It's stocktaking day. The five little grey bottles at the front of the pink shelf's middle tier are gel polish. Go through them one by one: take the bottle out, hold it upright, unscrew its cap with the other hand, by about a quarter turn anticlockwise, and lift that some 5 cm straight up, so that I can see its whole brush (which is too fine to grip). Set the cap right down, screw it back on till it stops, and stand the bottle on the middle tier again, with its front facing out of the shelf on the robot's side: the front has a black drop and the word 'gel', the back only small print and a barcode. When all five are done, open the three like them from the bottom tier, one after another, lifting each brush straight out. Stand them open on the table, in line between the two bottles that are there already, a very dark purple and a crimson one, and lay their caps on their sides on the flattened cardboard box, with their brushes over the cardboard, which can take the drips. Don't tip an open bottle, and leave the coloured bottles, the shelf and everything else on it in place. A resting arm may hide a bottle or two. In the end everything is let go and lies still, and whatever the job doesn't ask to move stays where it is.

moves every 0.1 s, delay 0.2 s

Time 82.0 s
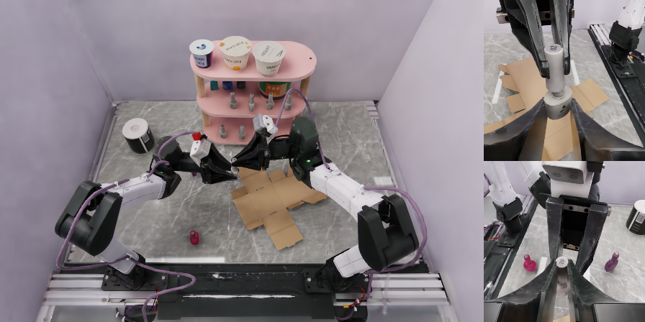C557 R493671364401499488488498599013 L498686362599496486486499401026

R500504500
R500503500
R500503501
R500503500
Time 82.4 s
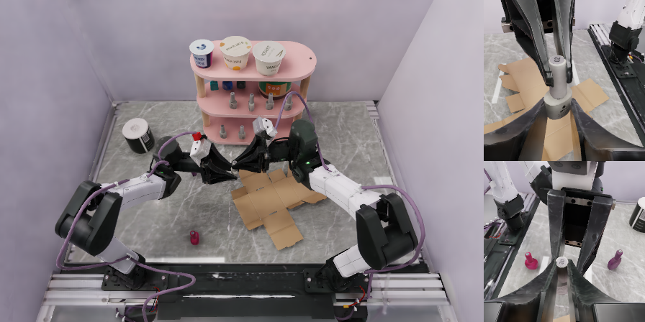C557 R493673364401499488488499599013 L498686362599496486486499401025

R500503500
R500503500
R500503500
R500503500
R500503500
R500502500
R500502500
R500504500
R500505500499502499490 L500500501500498500490
R500506500499508499490 L500500501500492500490
R500506501499515499490 L500499502500485500490
R500502501500524500490 L500495502502476499490
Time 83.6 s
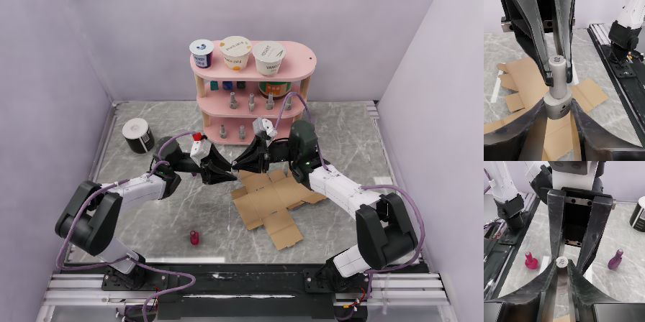C557 R493674363401499488488499599013 L498687362599497487487498401025

R500493503503530500490 L499487504505470498490
R500489505504535501490 L499483507507465498490
R501490510503538500490 L499484511507463498490
R501493513502539500490 L499489513505461499490
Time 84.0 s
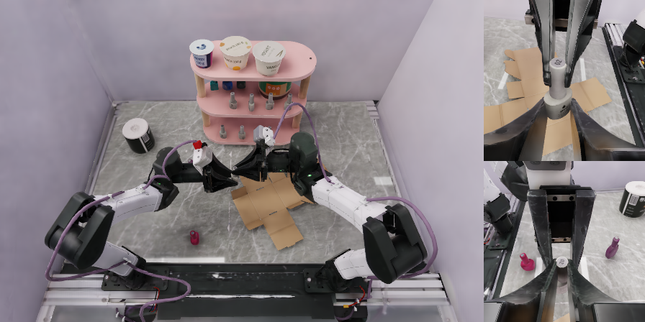C557 R493678362400501507507502600013 L498690360600499506506494400025

R501495513502540500490 L498490514505461500490
R502492511502538500490 L498490513505462499490
R502488509503535501490 L498487510505465499490
R503485507503527502490 L498484508506473498490
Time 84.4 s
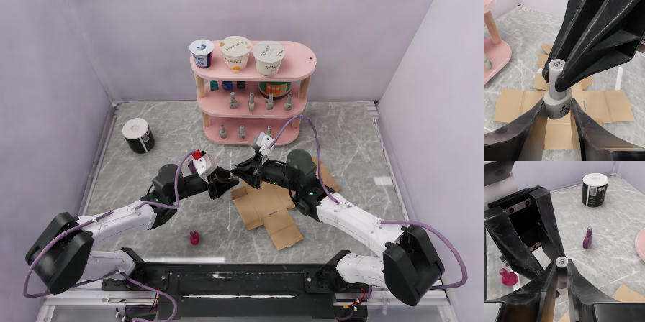C557 R494678363407503537537501593013 L497690362593501536536496407025

R502484505504520503490 L497483507506481497490
R502483503504512504490 L498483504505489497490
R501483502504507504490 L498483503505494496490
R501483501504504504490 L499483502505496496490
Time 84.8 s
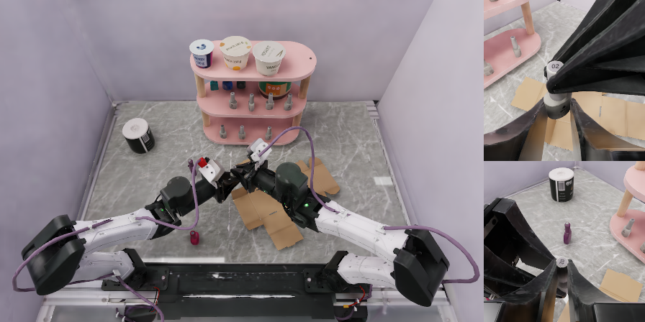C557 R494679364422506562562498579013 L496692363579504561561499421025

R501483501504503504490 L499482502505497496490
R501483501504503504490 L499483502505497496490
R501483501503502504490 L499483502505498496490
R501483501503501504490 L500483502505498496490
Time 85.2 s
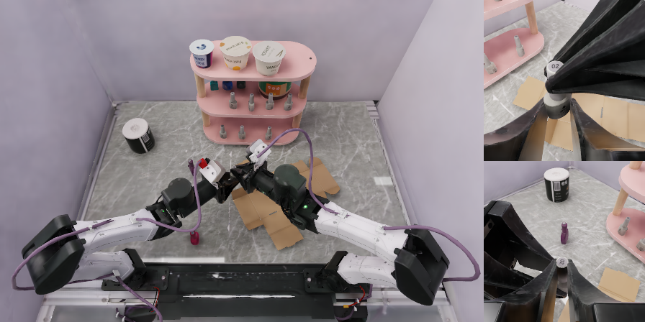C557 R494679364424506564564498577013 L496692363577504563563500423025

R501484501503501504490 L500484502504499496490
R501486502503501503490 L500486502503499496490
R500490502502501503490 L500489502502499497490
R500492502 L500492502
